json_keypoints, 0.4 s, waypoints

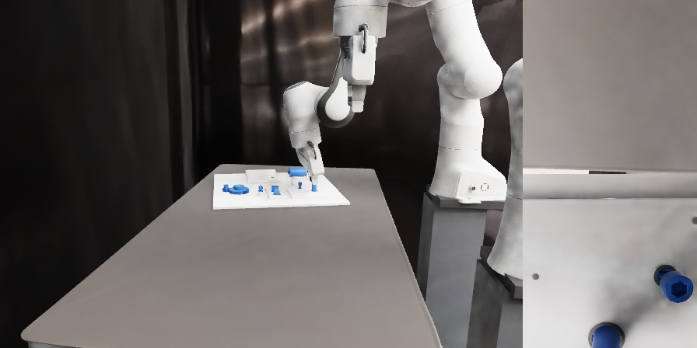R 412 -225 50, -20 -5 -98, 24 -97 0, 15. L 331 255 315, 1 -2 -100, 3 -100 2, 78. Camera 381 1052 374, 14 -96 -23, -99 -15 0
{"right": {"points": [436.1, -219.1, 167.4, 407.4, -207.8, 50.1, 415.8, -241.6, 50.0]}, "left": {"points": [329.7, 257.2, 435.0, 332.4, 206.3, 315.8, 329.6, 304.3, 314.2]}}

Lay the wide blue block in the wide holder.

{"right": {"points": [437.6, -218.8, 167.8, 405.6, -200.5, 51.0, 417.9, -248.9, 50.7]}}
